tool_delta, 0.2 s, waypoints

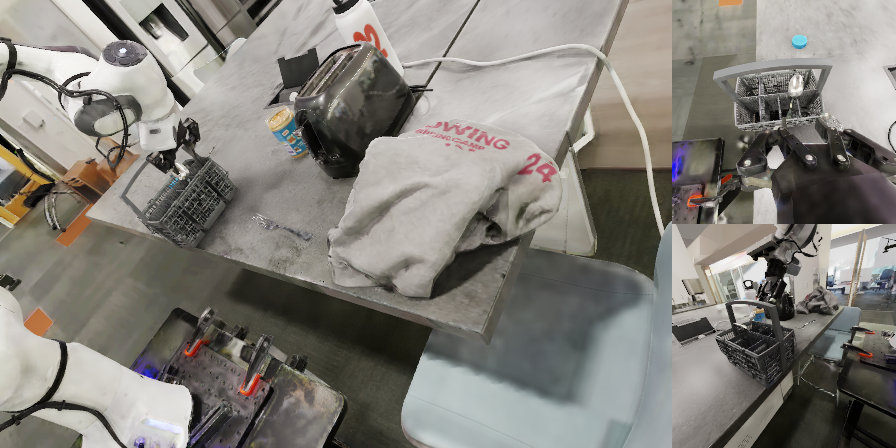R -635 334 845, -51 78 37, 63 5 77, 57. Camera 509, -36 60 72, 86 52 0

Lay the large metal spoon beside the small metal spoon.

R537502510503514498501
